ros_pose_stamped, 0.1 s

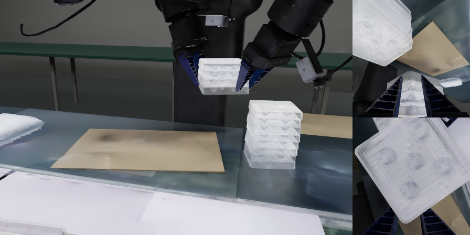R 232 24 181, 13 40 -91, 95 -30 0, 35. L 289 132 183, -28 -40 -88, 82 -57 0, 37. Camera 942 138 318, -92 -23 -31, -24 97 1
right_pose: {position: {x: 0.2317, y: 0.0243, z: 0.1812}, orientation: {x: -0.787, y: -0.578, z: -0.173, w: 0.128}}
right_gripper: {position: 0.0352}
left_pose: {position: {x: 0.2893, y: 0.1324, z: 0.1830}, orientation: {x: 0.858, y: 0.448, z: -0.222, w: 0.114}}
left_gripper: {position: 0.0372}

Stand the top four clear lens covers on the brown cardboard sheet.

right_pose: {position: {x: 0.2322, y: 0.0103, z: 0.1788}, orientation: {x: -0.783, y: -0.580, z: -0.180, w: 0.135}}
right_gripper: {position: 0.0307}
left_pose: {position: {x: 0.2867, y: 0.1116, z: 0.1794}, orientation: {x: 0.859, y: 0.445, z: -0.223, w: 0.117}}
left_gripper: {position: 0.0325}
